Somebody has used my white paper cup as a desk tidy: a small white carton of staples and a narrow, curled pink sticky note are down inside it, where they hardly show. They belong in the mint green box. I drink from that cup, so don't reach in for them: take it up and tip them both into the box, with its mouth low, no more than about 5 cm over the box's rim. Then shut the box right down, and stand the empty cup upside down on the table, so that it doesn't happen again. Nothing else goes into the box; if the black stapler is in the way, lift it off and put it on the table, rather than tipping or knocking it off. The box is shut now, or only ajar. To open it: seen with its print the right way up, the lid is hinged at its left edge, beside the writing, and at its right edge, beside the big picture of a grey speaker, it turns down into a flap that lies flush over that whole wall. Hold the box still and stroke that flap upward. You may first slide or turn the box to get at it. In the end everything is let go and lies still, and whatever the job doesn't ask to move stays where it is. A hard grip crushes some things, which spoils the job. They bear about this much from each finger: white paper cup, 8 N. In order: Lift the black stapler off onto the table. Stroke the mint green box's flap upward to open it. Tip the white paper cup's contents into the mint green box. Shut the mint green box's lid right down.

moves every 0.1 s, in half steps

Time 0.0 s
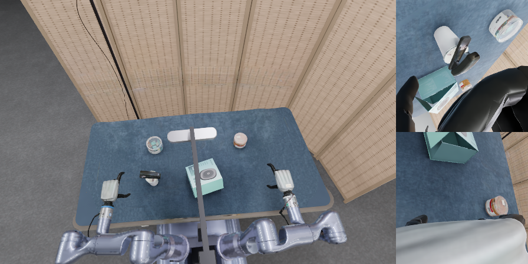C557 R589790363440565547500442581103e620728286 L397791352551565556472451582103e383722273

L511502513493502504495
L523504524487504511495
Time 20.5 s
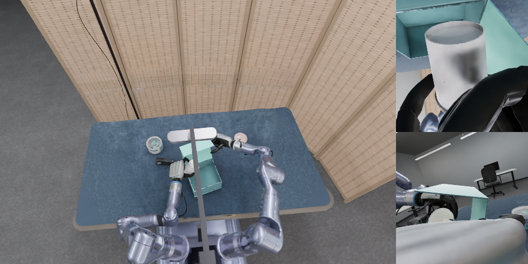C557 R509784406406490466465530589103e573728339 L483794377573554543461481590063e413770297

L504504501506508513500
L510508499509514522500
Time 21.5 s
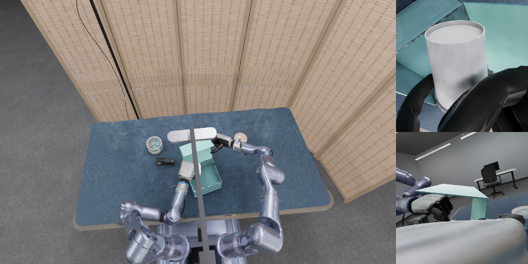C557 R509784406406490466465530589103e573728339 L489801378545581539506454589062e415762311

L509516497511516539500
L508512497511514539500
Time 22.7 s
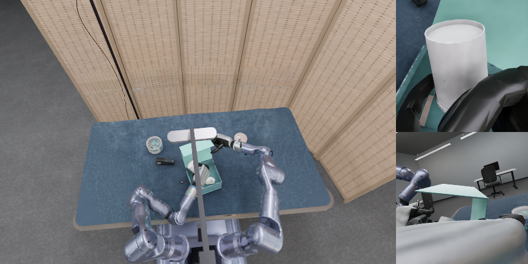C557 R509784406406490466465530589103e573728339 L494803378485577562570464561062e430754326

L513504496518514534500
L511502494518514534500
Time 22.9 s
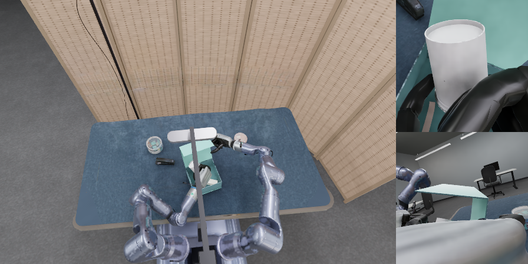C557 R509784406406490466465530589103e573728339 L495803377479570568578470555062e433753327

L513502494518514534500
L513502494517512532500
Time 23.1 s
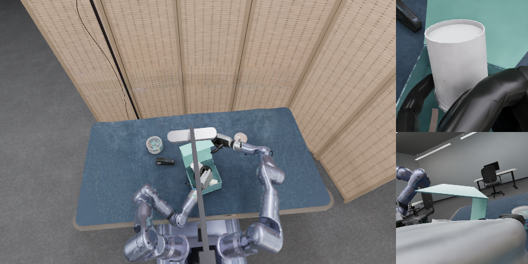C557 R509784406406490466465530589103e573728339 L497803377474562574584476550062e435753327

L511502494518512528500
L506504494513510521500
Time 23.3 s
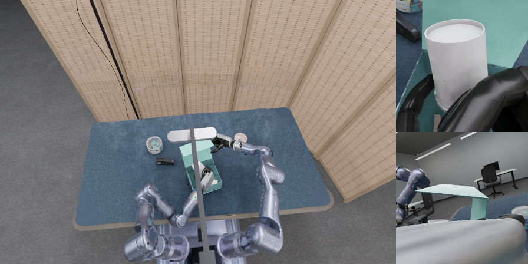C557 R509784406406490466465530589103e573728339 L497803377471555578587482545062e437753328

L504502494509506516500e521496506
L503500497504502507500e516496505
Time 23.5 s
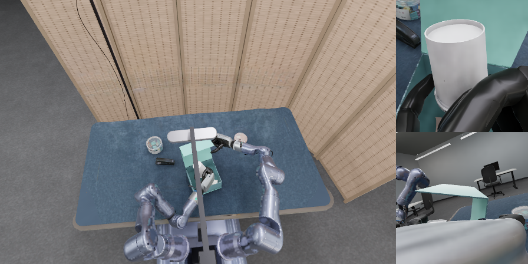C557 R509784406406490466465530589103e573728339 L498803376470551580589484543062e439753328

hold
hold
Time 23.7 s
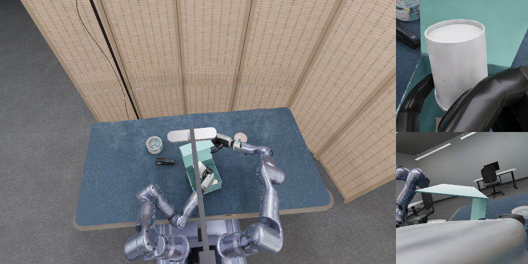C557 R509784406406490466465530589103e573728339 L498803376470551581589484543062e440753329

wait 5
L490494495501502502500
L481486487
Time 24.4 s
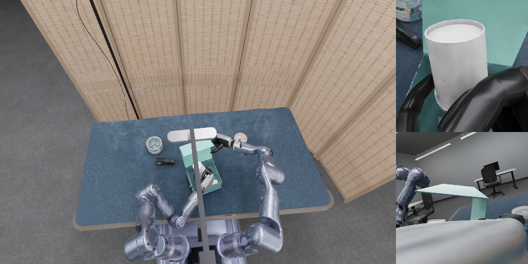C557 R509784406406490466465530589103e573728339 L497803376470551581589485542062e439752329

L456474476502502506500
L439466469504502507500
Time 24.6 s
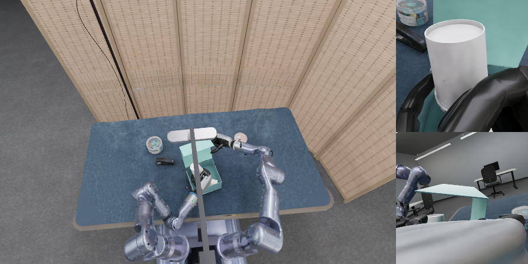C557 R509784406406490466465530589103e573728339 L494800373470550581590487541062e437751329

L420476467505502509500
L411488466504504511500
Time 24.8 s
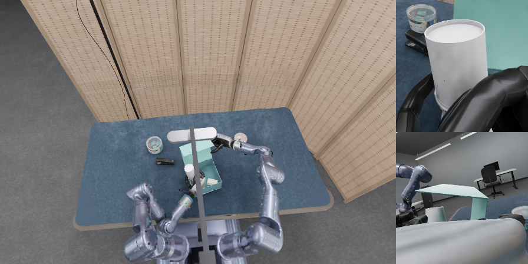C557 R509784406406490466465530589103e573728339 L484797369469547583591489540062e430748329

L407514472504504513500
L410532477506504513500
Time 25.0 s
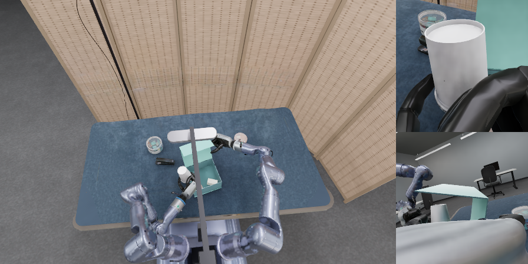C557 R509784406406490466465530589103e573728339 L476798367469545584592492539062e426748328

L417552479504504513500
L425560483504504513500
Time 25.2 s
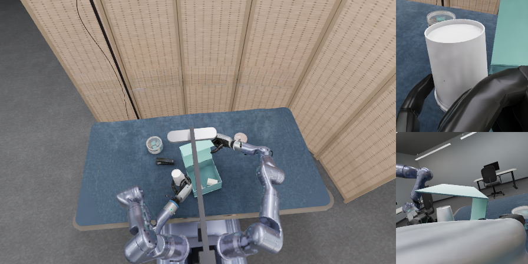C557 R509784406406490466465530589103e573728339 L465805364467541585593497537062e421750324

L433570482502504514500
L441576480502506514500
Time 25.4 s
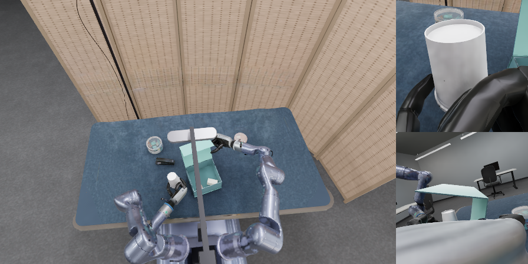C557 R509784406406490466465530589103e573728339 L458812363467538586593501536062e419754321

L453576480502504512500
L464572480501504510500
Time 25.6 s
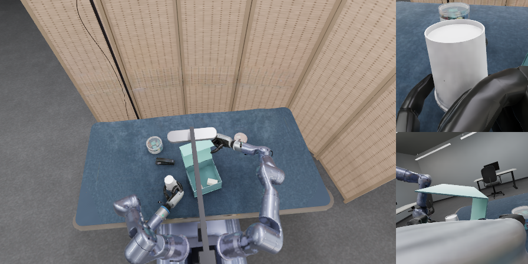C557 R509784406406490466465530589103e573728339 L454820361466536587594504535062e418758317

L485558488
L496544495
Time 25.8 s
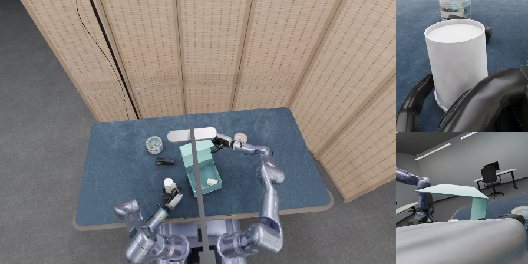C557 R509784406406490466465530589103e573728339 L452825360467535587594506534062e418761314

L501528497
L499518496e492512482
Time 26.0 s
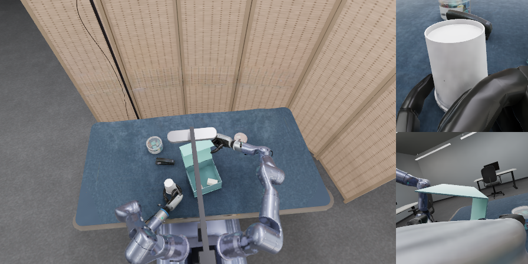C557 R509784406406490466465530589103e573728339 L453828360467535587594506533062e418763312

L499510498e489504487
hold
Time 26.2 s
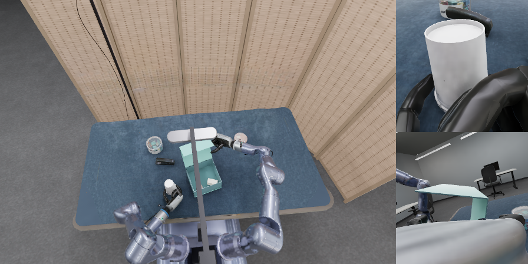C557 R509784406406490466465530589103e573728339 L453829360467536587594506533062e417764311

hold
hold
hold
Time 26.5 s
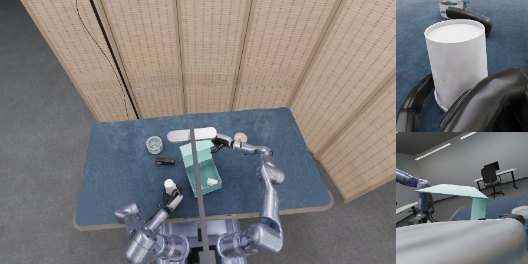C557 R509784406406490466465530589103e573727339 L453829360467536587594506534062e417764311

R503496491 L500500500500500500520
R506490481 L500500500500500500520
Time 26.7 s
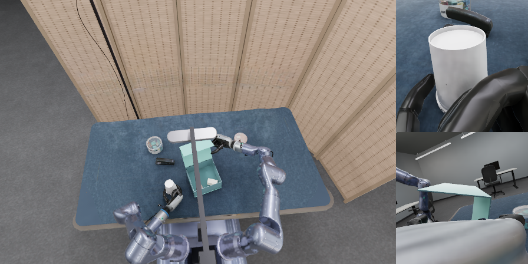C557 R509783404407490466465530589103e574726339 L453829360467536587594506533070e417764311

R513484475504498499500 L500500500500500500533
R517482469508494497500 L500500500500500500527
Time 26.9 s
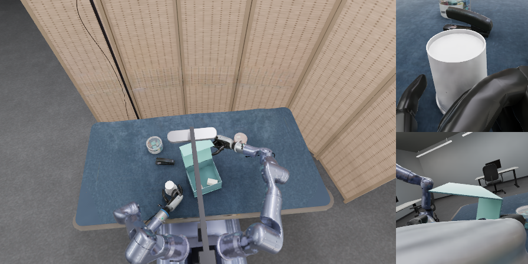C557 R510782402407491465464529589103e576723338 L453829360467536587594506534087e417764311

R524486465517482494500 L502498493500500500513
R526490464527470491500 L504498486
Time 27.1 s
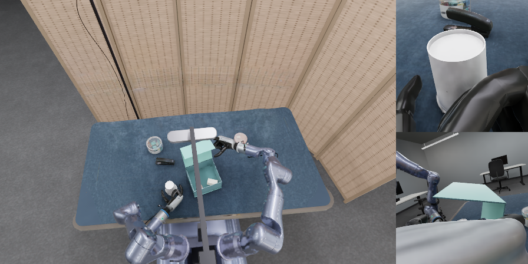C557 R513780398410498457457522588103e578721338 L453829359467535587594506534097e417764310

R528496457530466488500 L509494476e487502485
R527504447530464488500 L513490470e484502484
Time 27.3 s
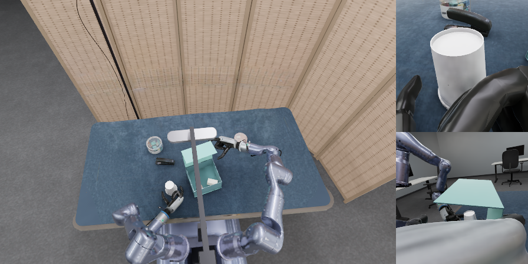C557 R515780395414505449450516585103e579722337 L453828357467535588594506533097e416764309

R529508446532466487500 L514476466
R529512446532468489500 L513466464
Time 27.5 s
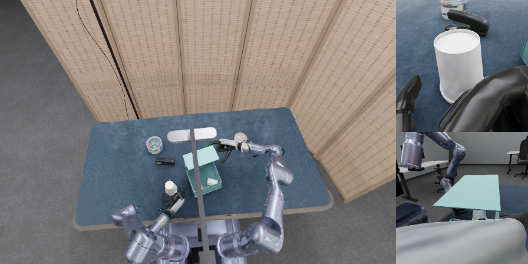C557 R519781388424519438438506578103e581724337 L455825353467535588594506533097e414763309

R530518444533470491500 L513450464
R530522444535472491500 L512438465
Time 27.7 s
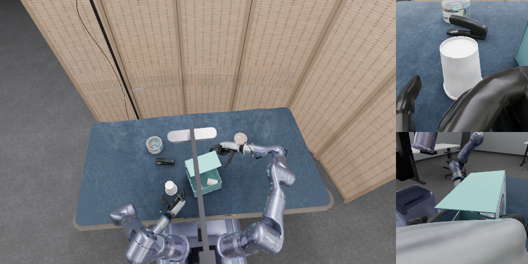C557 R522783383432531433430499571103e583723336 L457819349466535587594506534097e413762309

R527528443537474490500 L510428473
R526534445537476492500 L508428479
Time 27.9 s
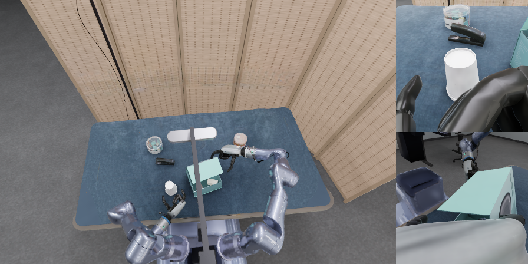C557 R525786377440544433423491563103e585722335 L458812347466535587594506534097e411759311

R524544446537480492500 L506438485e481476506
R522554446539482491500 L503450491e482478504
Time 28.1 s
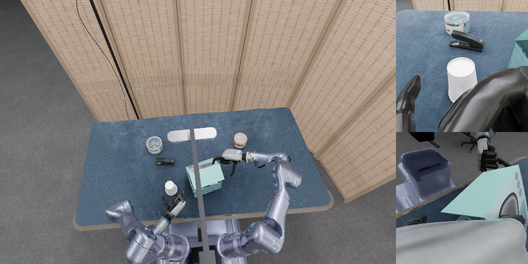C557 R528792372447556436418485555103e588721333 L458805345467535587594506533097e410757312

R518560452537488490500 L501466496
R515564457534490489500 L501476497
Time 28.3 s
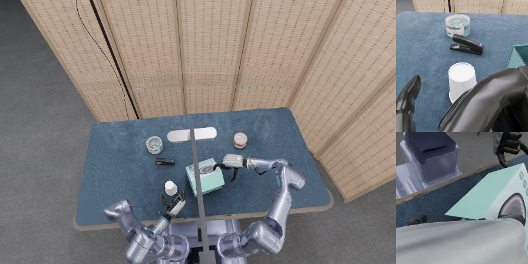C557 R529798367453567443414480548103e591721332 L458802345467535587594506534097e409755312

R512562467530494490500 L501490497
R506560475527498491500
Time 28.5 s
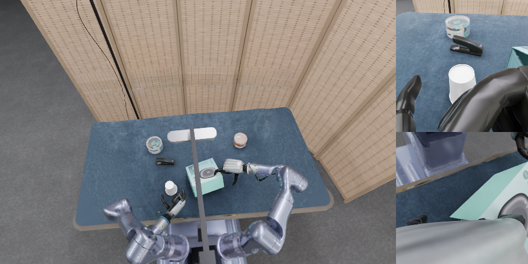C557 R531803365456574449413479544103e593722330 L458801345467535587594505534097e409755312

R502552480521502493500
R499544484517502494500
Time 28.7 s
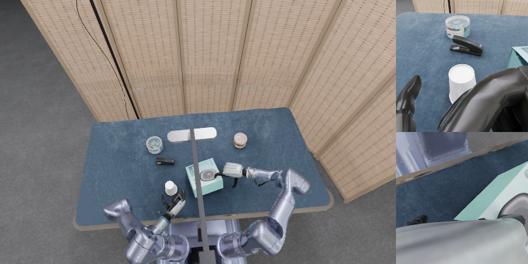C557 R531810362459581458412477542103e595724329 L458801345467535587594506534097e409755312

R497534491513502494500
R496526493507502496500
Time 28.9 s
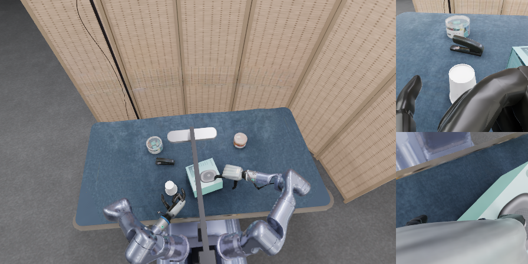C557 R531813362461584462412478541103e596725328 L458801345467535587594506534097e409755312

R497518497506502498500
R496514495504502499500
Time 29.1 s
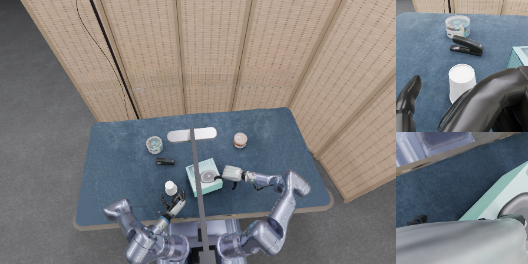C557 R531815362462585464412478541103e596726328 L458801345467535587594506534097e409755312

R494510496
R495508497
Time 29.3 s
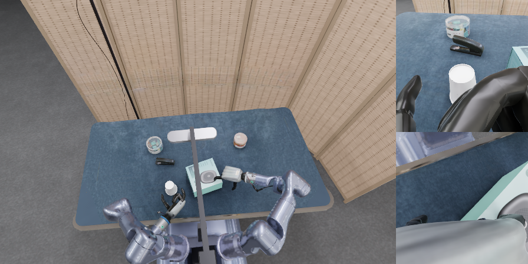C557 R531816361462585464412478541103e596727327 L458801345467536587594506534097e409755312

R497504499
hold
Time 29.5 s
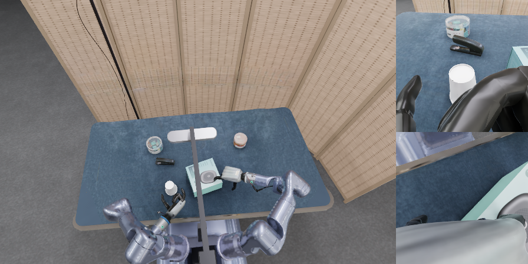C557 R531816361462585464412478541103e596727327 L458801345467536587594506534097e409755312

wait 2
R501490497
R505480496
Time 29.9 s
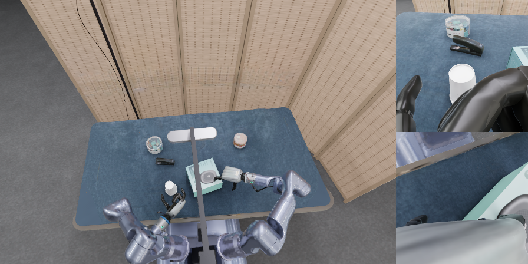C557 R531815361461585464412478542103e597726327 L458801345467536587594506534097e409755312

R520462496
R528448491
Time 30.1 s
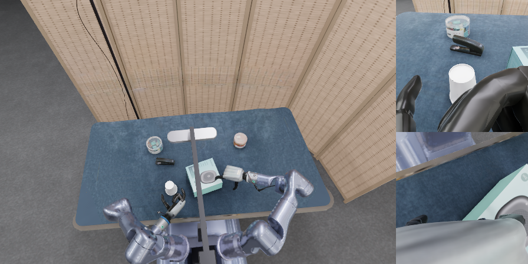C557 R533811360461585464412477542103e598722326 L458801345467536587594506534097e409755312

R549442482
R563440475
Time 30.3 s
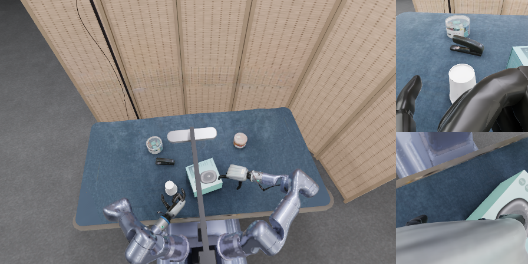C557 R536806359461585464412477541103e600718325 L458801345467536587594506534097e409755312

R569454473
R565464472
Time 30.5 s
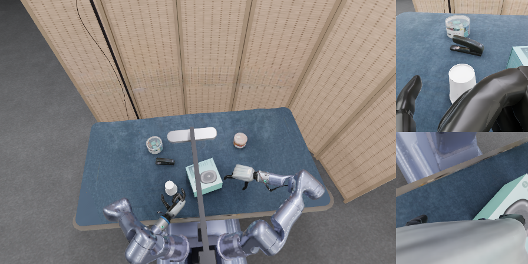C557 R545800356461585464412477541103e602712321 L458801345467536587594506534097e409755312

R551480477
R539488485
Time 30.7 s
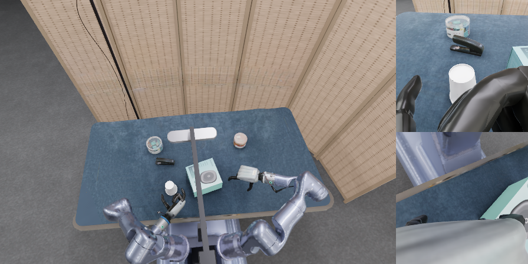C557 R550798354461585464412477541103e604711319 L458801345467536587594506534097e409755312

R520496491
R508498497
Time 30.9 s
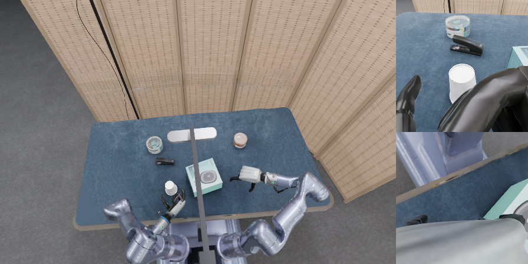C557 R551798353461585464412477541103e604711318 L458801345467536587594506534097e409755312

hold
hold
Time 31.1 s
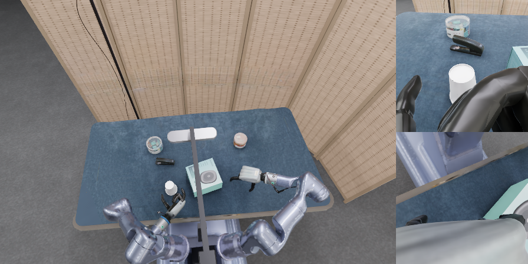C557 R552797353461585464412477541103e604711318 L458801345467536587594506534097e409755312

hold
hold
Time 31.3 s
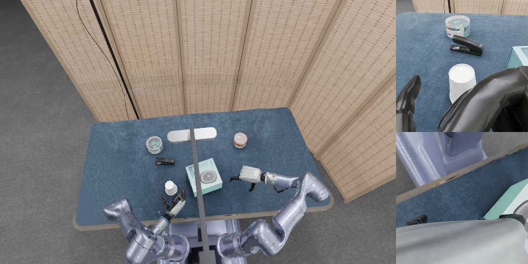C557 R552797353461585464412477541103e604711318 L458801345467536587594506534097e409755312

hold
hold
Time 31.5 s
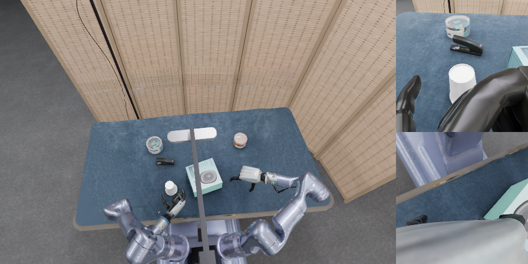C557 R552797353461585464412478541103e604710318 L458801345467536587594506534098e409755312

hold
hold
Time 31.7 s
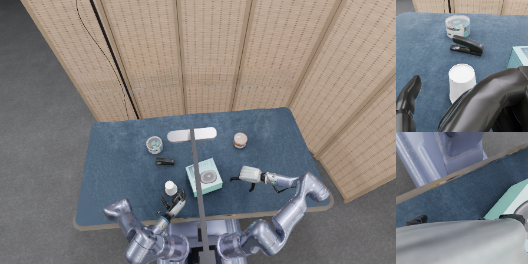C557 R552797353461585464412478541103e604710318 L458801345467536587594506534098e409755312

hold
hold
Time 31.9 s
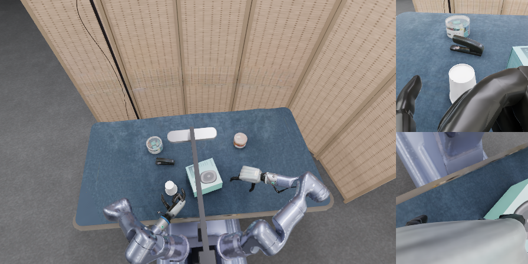C557 R552797353461585464412478541103e604710318 L458801345467536587594506534098e409755312

hold
hold
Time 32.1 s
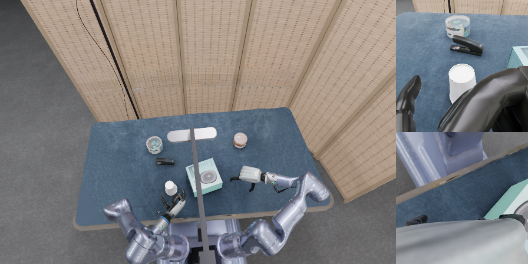C557 R552797353461585464412478541103e604710318 L458801345467536587594506534098e409755312

done
